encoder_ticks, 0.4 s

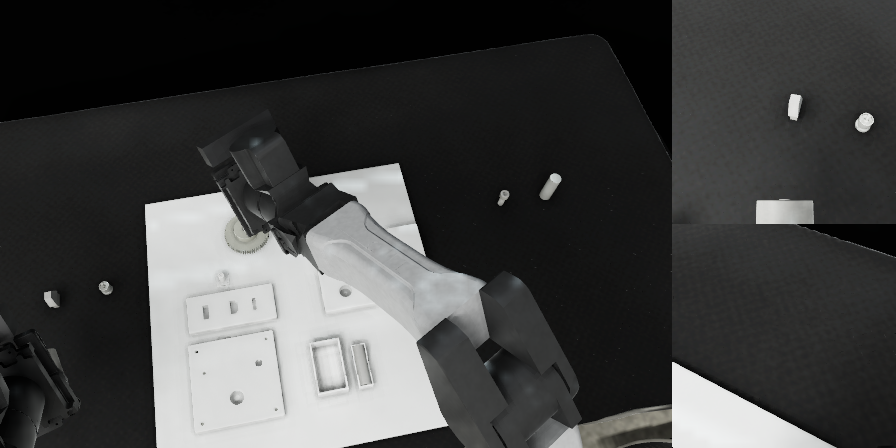R joints 26 141 112 -11 1 0, 564 24 30, 69 33 -64, 43 -90 0, 31. L joints 4 81 43 -6 -6 -7, 353 291 81, 71 16 -68, 24 -97 1, 29. Camera 145 -1 763, 44 -10 -89, -22 -98 0
2343,3648,3322,1921,2055,2050,31,2098,2965,2542,1978,1978,1969,29

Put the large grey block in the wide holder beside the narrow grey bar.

2329,3516,3257,1945,2066,2056,31,1924,2930,2561,1910,1888,1861,0
